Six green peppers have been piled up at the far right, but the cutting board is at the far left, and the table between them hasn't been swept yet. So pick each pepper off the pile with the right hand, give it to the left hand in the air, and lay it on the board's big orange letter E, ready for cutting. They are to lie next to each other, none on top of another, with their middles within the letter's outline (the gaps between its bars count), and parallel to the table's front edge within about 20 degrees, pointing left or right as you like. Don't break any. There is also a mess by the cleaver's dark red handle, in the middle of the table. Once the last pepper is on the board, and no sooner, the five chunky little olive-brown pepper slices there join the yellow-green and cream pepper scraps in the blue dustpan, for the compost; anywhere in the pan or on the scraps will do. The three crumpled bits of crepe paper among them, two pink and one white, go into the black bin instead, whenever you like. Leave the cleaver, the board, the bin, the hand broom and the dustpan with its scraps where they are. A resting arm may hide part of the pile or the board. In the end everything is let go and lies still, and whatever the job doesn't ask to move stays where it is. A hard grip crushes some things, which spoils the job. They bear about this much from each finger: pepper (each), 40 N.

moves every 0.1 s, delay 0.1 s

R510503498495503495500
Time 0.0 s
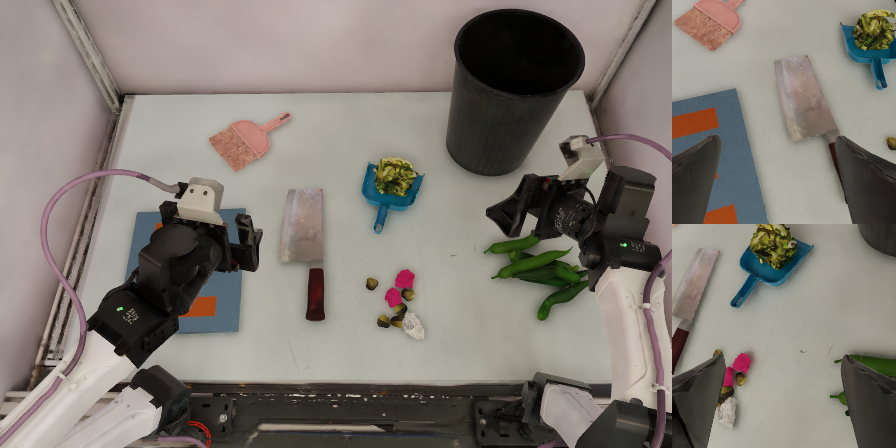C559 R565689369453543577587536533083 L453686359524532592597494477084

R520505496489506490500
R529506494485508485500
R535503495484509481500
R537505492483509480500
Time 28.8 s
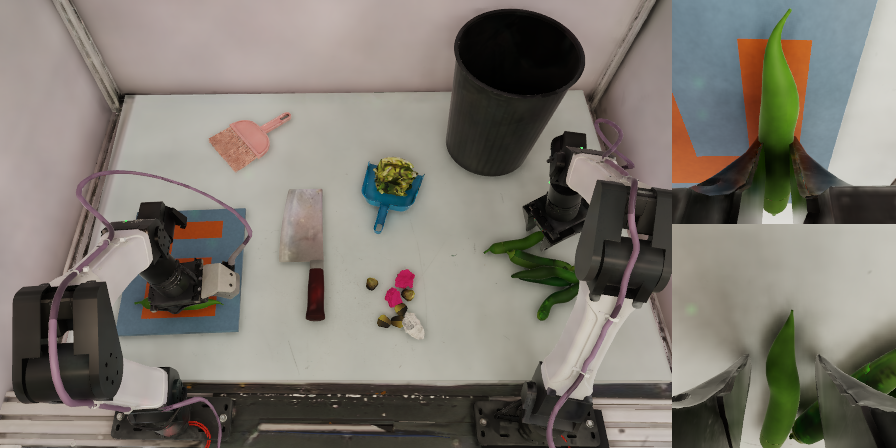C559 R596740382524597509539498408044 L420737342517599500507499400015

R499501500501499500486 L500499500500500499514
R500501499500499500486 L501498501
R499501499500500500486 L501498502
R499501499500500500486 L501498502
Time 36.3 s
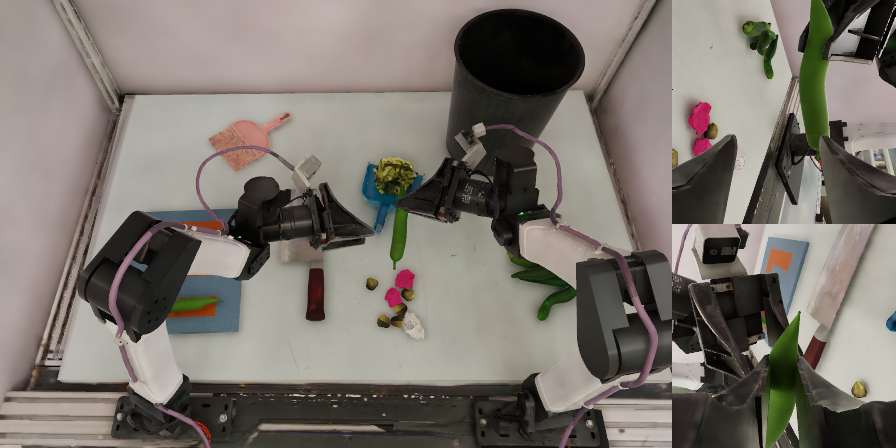C559 R518698377411522540537587533016 L508705367596514526521406472060

R472478499514487511490 L503480507508497494500
R476474500513490509490 L502483504507498495500
R478475502512492508490 L502484503507499495500
R480477503510493507490 L502486502506499496500
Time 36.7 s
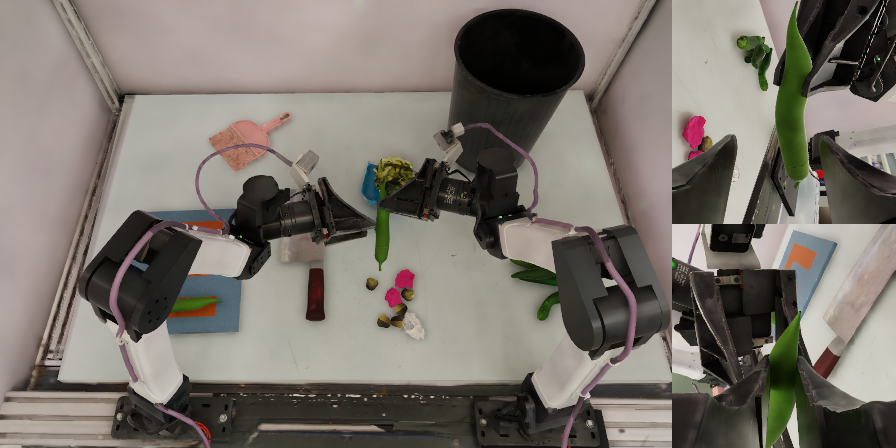C559 R512699377407515535529587540016 L508703368595511529520406471060

R484478504509494506490 L502489501505500497500
R486478504508495505490 L501493500504500498500
R486478504508495505490 L501496499
R486480504507495505490 L501498499
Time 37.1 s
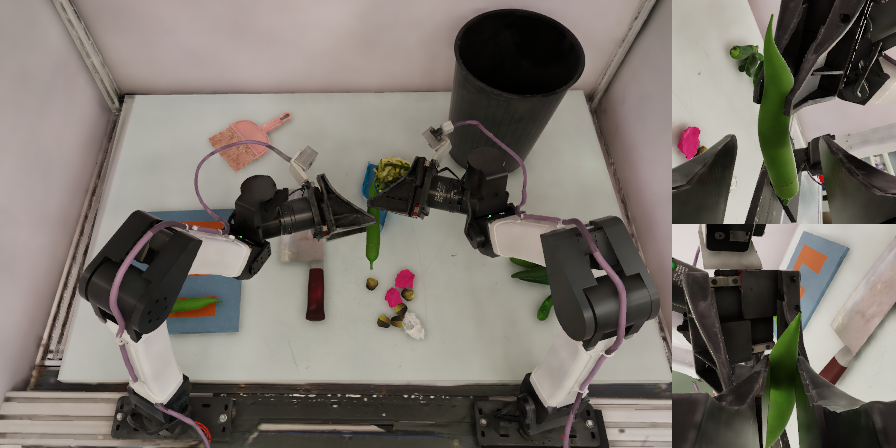C559 R508698378406511532525586544016 L508700369595507530517408466060

R486482504507496505490
R489482503506496504490
R493482502506497504490
R495480503506498503490
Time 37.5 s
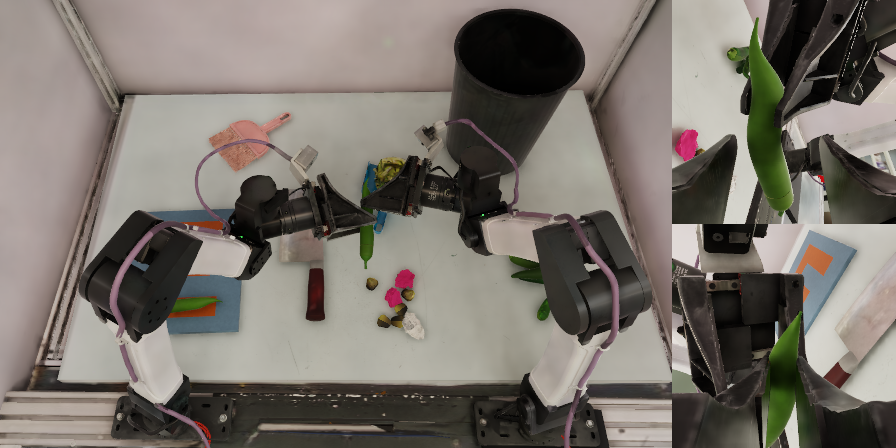C559 R505698378405510530524586545016 L509700369595506530517408465060

R496481503506498503490
R496482503506498503490
R496482503506498503490
R497484502505498503490
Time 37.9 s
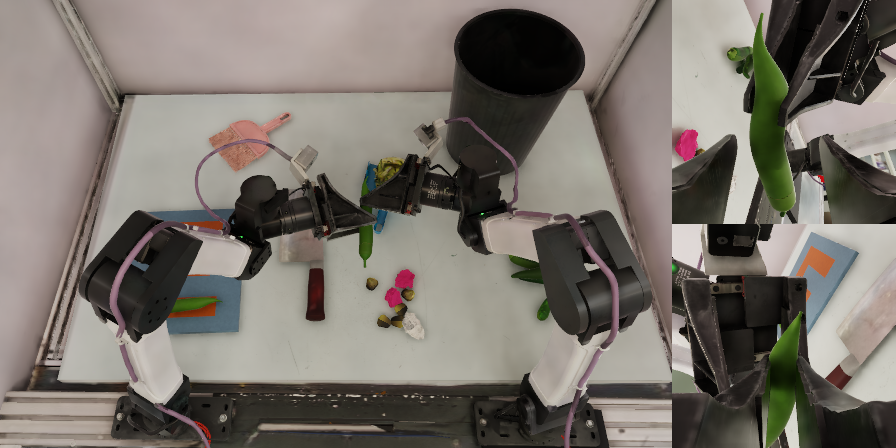C559 R505696379405509530523585547016 L509700369595506530517408465060

R498489500504498502490
R499494498
R499497497
R499498498
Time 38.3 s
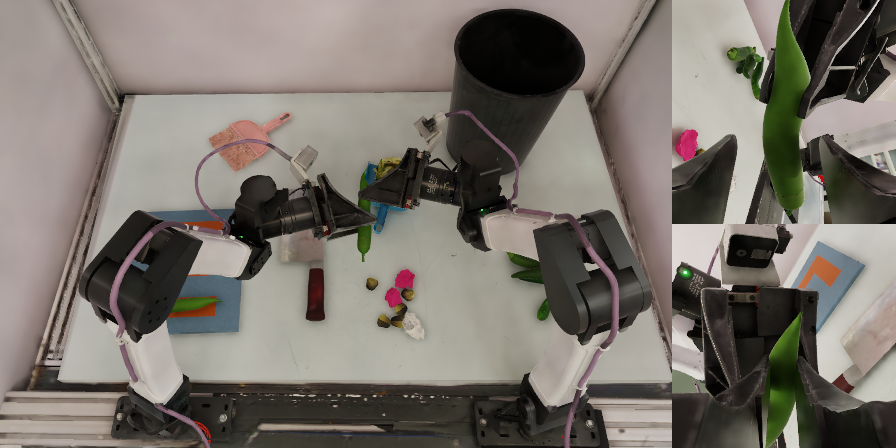C559 R504693379405506529521584550016 L509700369595506530517408465060

R500499498
hold
hold
hold
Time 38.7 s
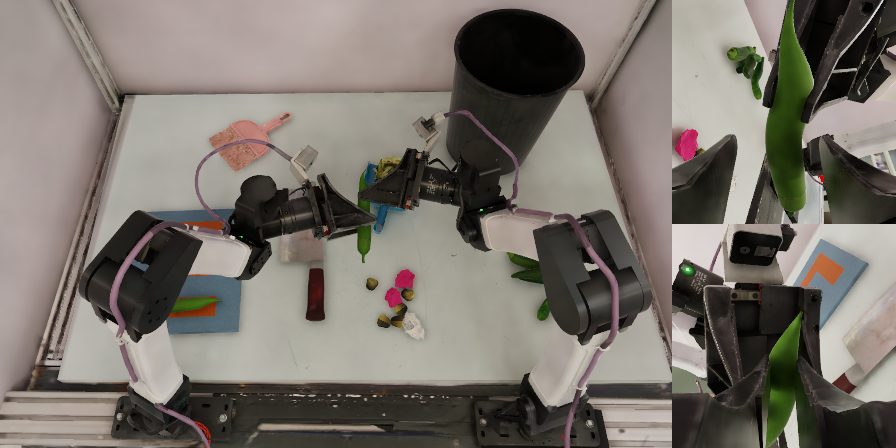C559 R504693379404506529520584550016 L509700369595506530517408466060

hold
hold
hold
L500498499500500500493
L501496498500500500493
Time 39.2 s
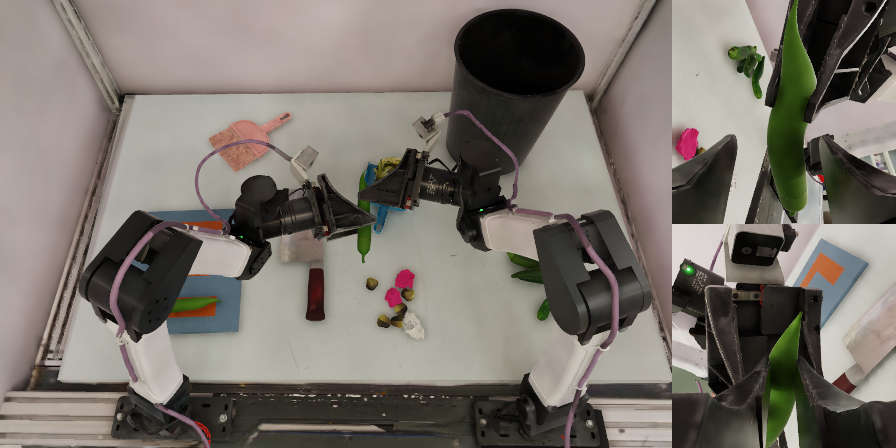C559 R504693379404506529520584550016 L509700369595507530517407466059

L501496498500500500486
L501495499500500500486
L501494499501500500486
L501493500502500499486
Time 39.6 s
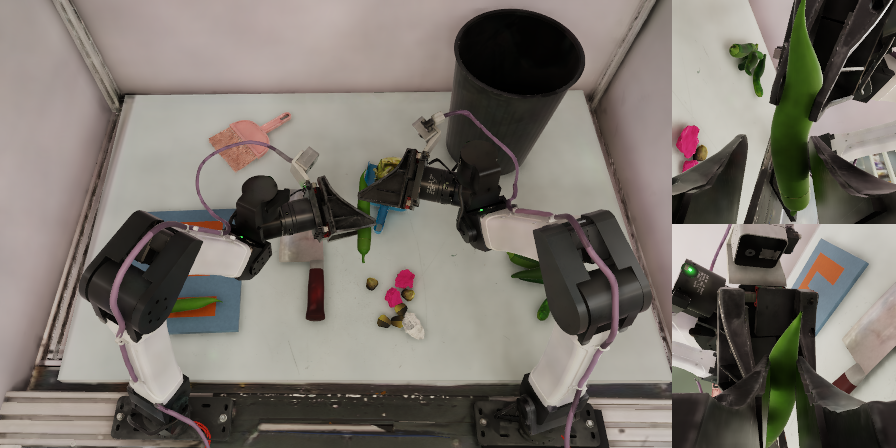C559 R504693379404506529520584550016 L509701369595508529518407468040

L501493500502500499486
L501494500502500499486
L500496501501500500486
L500498502501500500486
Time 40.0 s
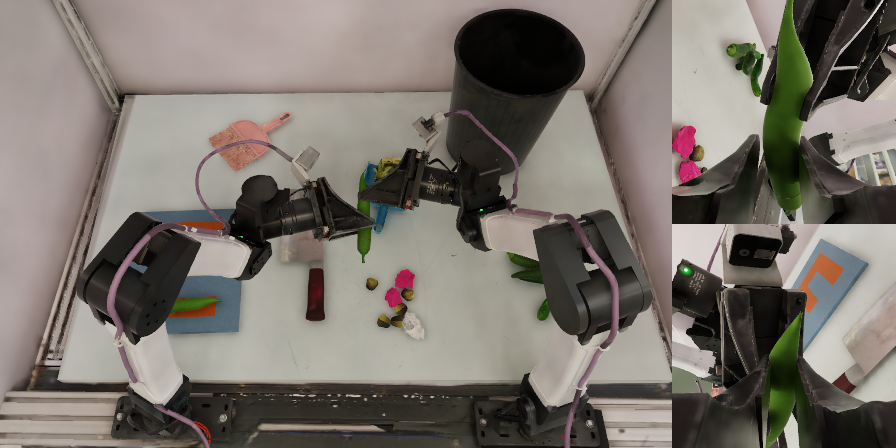C559 R504693379404506529520584550016 L509700368595507529517407466024

L500499502500499500487
L499501502500499500489
L499501501500499500490
L500501501500500500494
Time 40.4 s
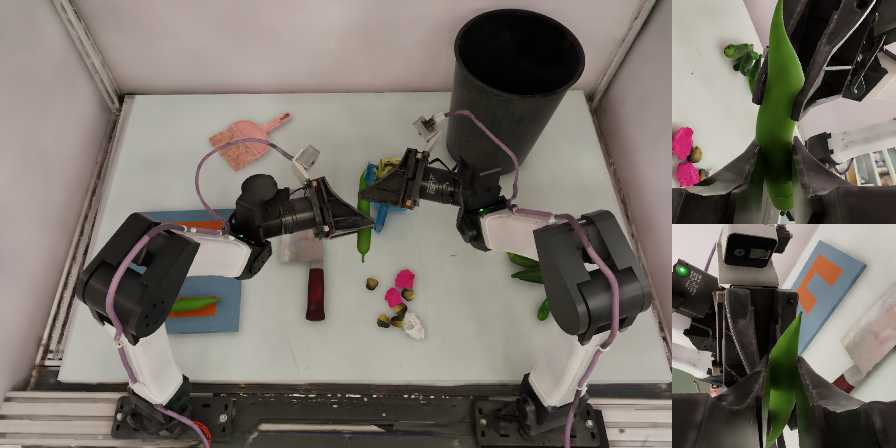C559 R504693379404506529521584551016 L509699368596507529517407466016

L499501501500500500494
R500500499499500500531 L499501501500500500494
R500500499499500500531
R500500500499500500527
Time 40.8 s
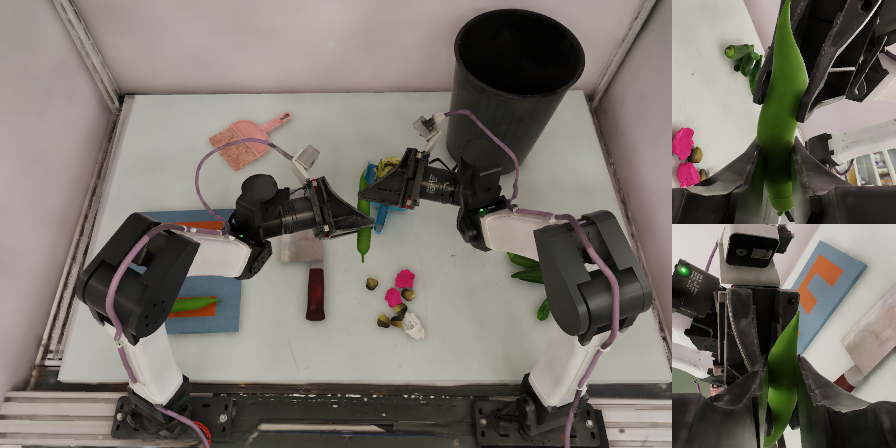C559 R504692379404505529520584550044 L509699368595507529517408466015

R500503500
R500505501
R500505501
R500505501
R512505497501498496500 L486501495501503503490
R525505493502495493500 L472500491503505506490
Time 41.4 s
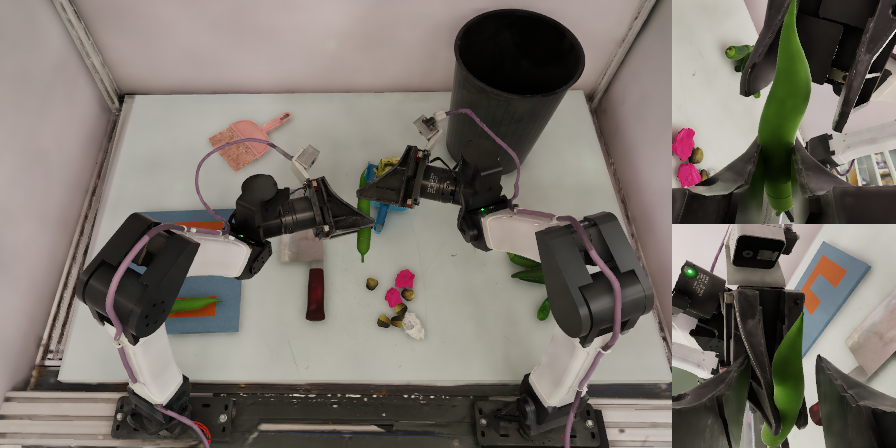C559 R504692378404505528520584550046 L509699368595507529517408465015

R524504493503495494500 L473500490503505506490
R529501491506492490500 L465499486506509510490
R528502488509488486500 L463503480507513514490
R520503488507489487500 L469508480505513514490
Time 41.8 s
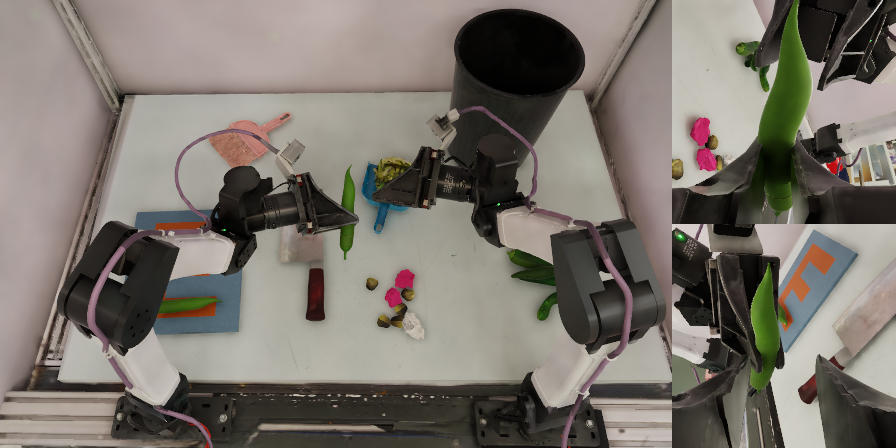C559 R511693377404511526524581553046 L501698368596511527522411460015

R524501488509487485500 L464506482506514515490
R528505485509486483500 L463507480507517517490
R524507486506488486500 L470508481504515514490
R528508484506486485500 L464508479505515515490
